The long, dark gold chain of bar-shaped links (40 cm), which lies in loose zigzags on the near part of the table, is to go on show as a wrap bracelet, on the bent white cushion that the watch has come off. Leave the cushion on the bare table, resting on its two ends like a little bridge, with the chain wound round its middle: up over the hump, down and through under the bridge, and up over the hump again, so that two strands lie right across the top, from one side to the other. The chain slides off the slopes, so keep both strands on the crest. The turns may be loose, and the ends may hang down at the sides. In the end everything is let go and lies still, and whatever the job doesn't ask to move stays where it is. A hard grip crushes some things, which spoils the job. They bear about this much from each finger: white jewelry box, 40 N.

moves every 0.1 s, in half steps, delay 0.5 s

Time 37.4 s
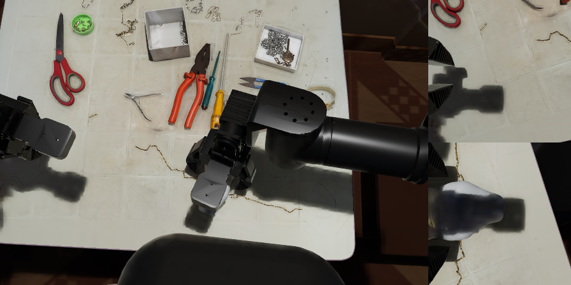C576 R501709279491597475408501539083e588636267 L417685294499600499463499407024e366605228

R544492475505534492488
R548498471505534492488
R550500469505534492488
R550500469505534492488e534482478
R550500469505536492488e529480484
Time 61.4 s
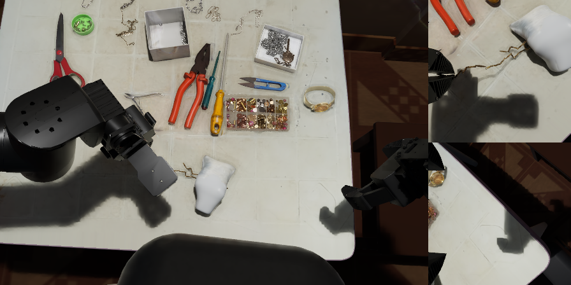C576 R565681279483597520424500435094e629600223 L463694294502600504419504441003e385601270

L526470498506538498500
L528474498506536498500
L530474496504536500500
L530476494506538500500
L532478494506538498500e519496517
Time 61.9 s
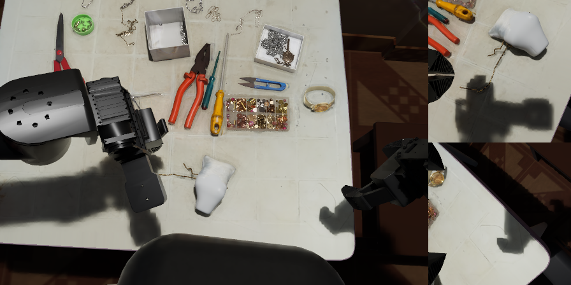C576 R565681279483597520424500435094e629600223 L469684292505600506404506472001e386597270

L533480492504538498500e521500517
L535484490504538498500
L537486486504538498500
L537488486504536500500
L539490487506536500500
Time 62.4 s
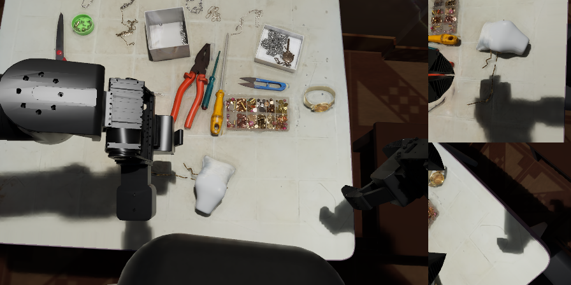C576 R565681279483597520424500435094e629600223 L477678290508599508401508507001e391593274

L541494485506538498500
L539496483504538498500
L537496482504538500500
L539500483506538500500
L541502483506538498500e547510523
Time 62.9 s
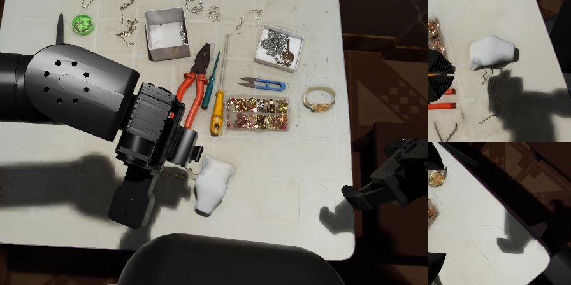C576 R565681279483597520424500435094e629600223 L486675286512599508409508540001e399591280

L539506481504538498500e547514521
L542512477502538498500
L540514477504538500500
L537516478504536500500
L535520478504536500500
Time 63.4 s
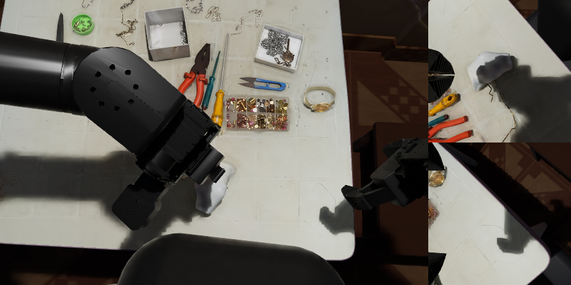C576 R565681279483597520424500435094e629600223 L497674281515599507428506569001e411589286

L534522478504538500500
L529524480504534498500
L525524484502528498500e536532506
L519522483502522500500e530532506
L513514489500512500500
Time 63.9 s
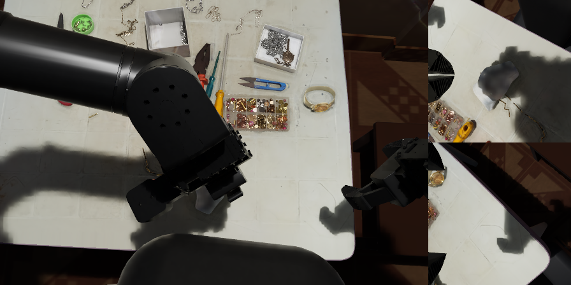C576 R565681279483597520424500435094e629600223 L507677276518598505456504590001e424591291

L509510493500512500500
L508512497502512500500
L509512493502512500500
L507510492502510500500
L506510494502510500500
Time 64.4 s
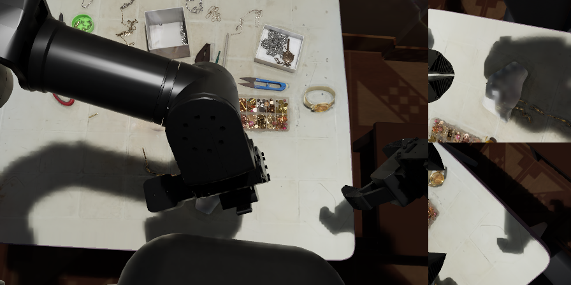C576 R565681279483597520424500435094e629600223 L513683271520598503480501598001e434597293

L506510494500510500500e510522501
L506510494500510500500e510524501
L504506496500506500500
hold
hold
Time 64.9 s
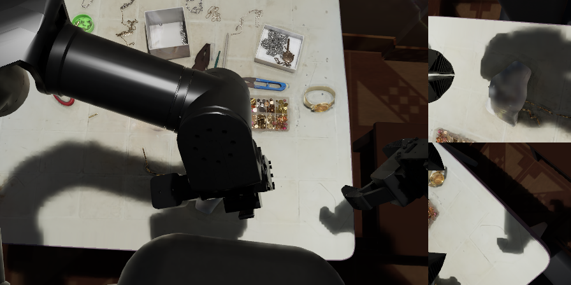C576 R565681279483597520424500435094e629600223 L516686270520598502490500599001e438599293

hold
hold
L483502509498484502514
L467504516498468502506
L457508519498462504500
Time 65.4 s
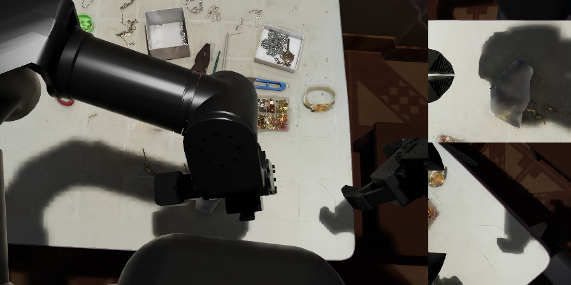C576 R565681279483597520424500435094e629600223 L517687269521598501495500600001e439602293

L457508515496464504500
L457506517496464504500
L455506517496462504506
L457508517496462504508e445518486
L457508515494462504507e445520484
L459506513494462504506
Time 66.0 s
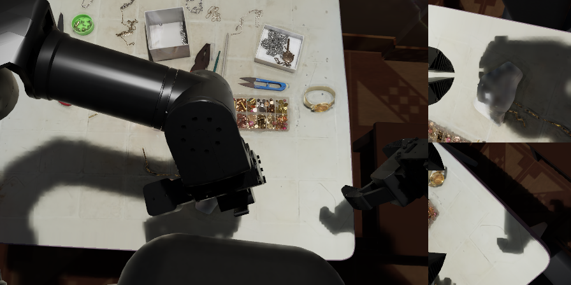C576 R565681279483597520424500435094e629600223 L511688272519598503474502597005e431602293

L459506515496462504500
L457508513496464504506
L455508513494464504500
L457506513494462504506
L457506515496462504500
